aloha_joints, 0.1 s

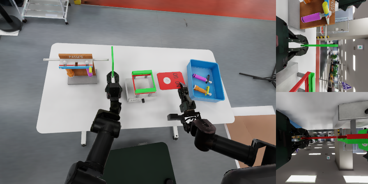R joints -10 -41 60 -94 31 45 -41, 499 -248 117, 100 -1 0, 0 0 100, 8. L joints -17 14 -33 -65 23 -10 20, 622 142 84, 98 -5 -21, -5 -100 0, 8. Camera 176 188 850, 37 -21 -91, -16 -97 16
[-0.290, 0.240, -0.581, -1.134, 0.398, -0.180, 0.356, 0.09, -0.179, -0.720, 1.047, -1.647, 0.541, 0.778, -0.722, 0.09]

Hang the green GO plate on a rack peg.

[-0.290, 0.255, -0.571, -1.134, 0.407, -0.181, 0.339, 0.00, -0.179, -0.720, 1.047, -1.647, 0.541, 0.778, -0.722, 0.00]
